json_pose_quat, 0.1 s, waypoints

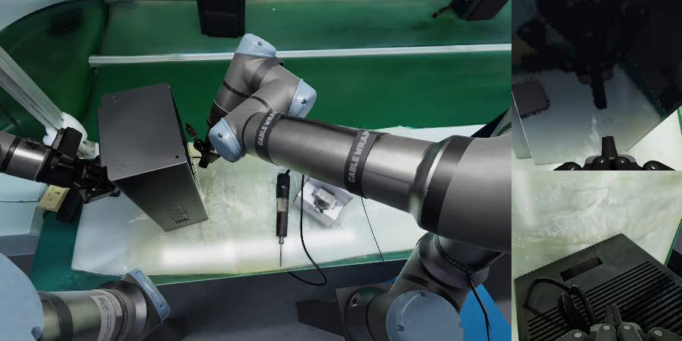R 411 68 149, -39 46 -80, -90 -3 42, 1. L 360 259 148, -10 -73 -67, -97 -7 22, 1. Camera 77 0 753, 44 -10 -89, -11 -99 5
{"right": {"position": [0.411, 0.068, 0.149], "rotation": [0.014, -0.642, 0.698, 0.317], "gripper": 0.001}, "left": {"position": [0.360, 0.259, 0.148], "rotation": [0.342, 0.698, -0.591, 0.218], "gripper": 0.001}}

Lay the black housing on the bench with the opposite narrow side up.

{"right": {"position": [0.412, 0.070, 0.148], "rotation": [-0.060, -0.606, 0.702, 0.369], "gripper": 0.000}, "left": {"position": [0.361, 0.256, 0.149], "rotation": [0.404, 0.706, -0.556, 0.170], "gripper": 0.000}}
